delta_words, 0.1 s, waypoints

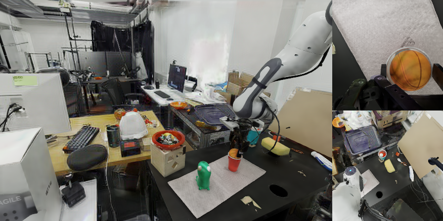R 371 503 722, -13 99 -10, -9 9 99, 66. Camera 618, 0 35 94, 100 -1 0

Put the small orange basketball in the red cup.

R right 2 up 33 tipaway 0 open 19
